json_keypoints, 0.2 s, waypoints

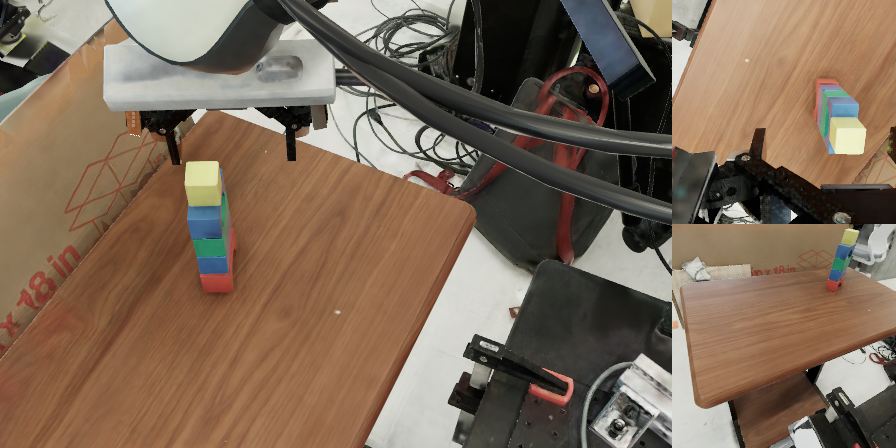R 582 -64 203, 0 0 -100, 86 52 0, 88. Camera 299 291 707, 28 -53 -80, -88 -47 0
{"arm": {"points": [581.4, -64.5, 323.4, 535.6, -91.9, 203.2, 627.7, -36.3, 203.6]}}

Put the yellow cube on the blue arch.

{"arm": {"points": [584.4, -64.5, 323.0, 537.8, -92.2, 203.2, 629.6, -36.4, 202.8]}}
